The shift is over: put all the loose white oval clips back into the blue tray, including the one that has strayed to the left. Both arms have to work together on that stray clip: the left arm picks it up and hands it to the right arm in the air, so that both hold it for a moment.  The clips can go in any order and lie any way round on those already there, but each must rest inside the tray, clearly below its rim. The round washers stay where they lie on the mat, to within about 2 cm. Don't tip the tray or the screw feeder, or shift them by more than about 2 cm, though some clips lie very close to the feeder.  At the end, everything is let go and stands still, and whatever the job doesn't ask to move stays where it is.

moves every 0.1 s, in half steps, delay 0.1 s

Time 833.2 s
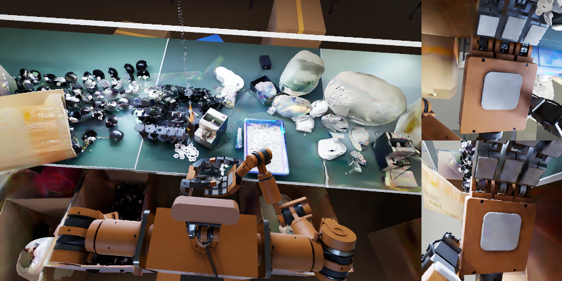C559 R505791382408469524538444573114e588769313 L510785364593485467532576557111e393779288

L500498508500498500500
L501500507
L500500506
L500500506
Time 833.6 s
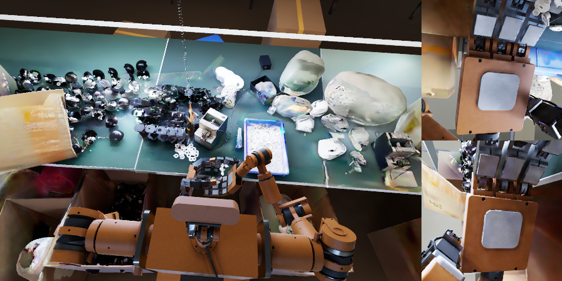C559 R505791382408469524538444573114e588769313 L510785365593485468532576557111e393779288

L500500506500498500500
L500500506
L500500506
L500500506
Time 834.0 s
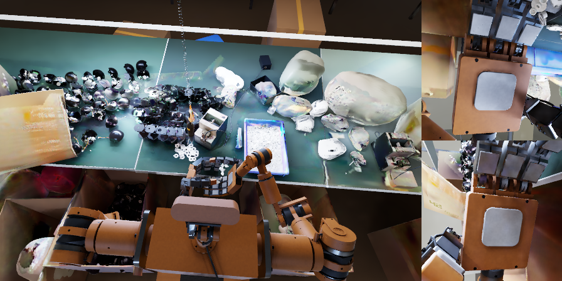C559 R505791382408469524538444573114e588769313 L510785366594485469531576557111e394779288

L500498506
L499500504500498500500
L500500506
L501500504
